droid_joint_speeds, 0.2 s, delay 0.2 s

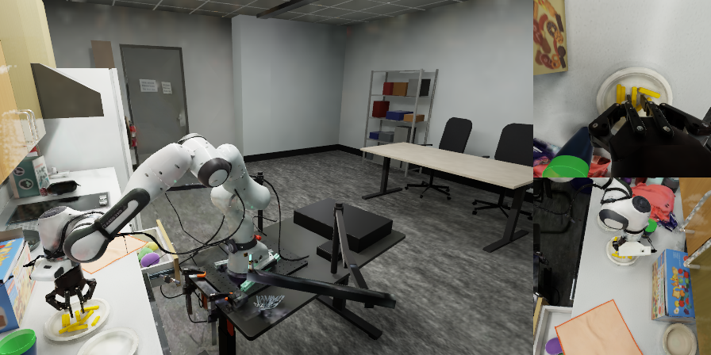R joints 38 37 -45 -104 32 127 -108, 641 -15 25, 0 1 -100, -100 6 0, 26. Camera 701 971 716, -63 -72 -30, -75 66 0

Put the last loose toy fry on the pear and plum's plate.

[0.83, -0.35, -0.42, -0.82, -0.17, 0.99, 0.63, 0.71]
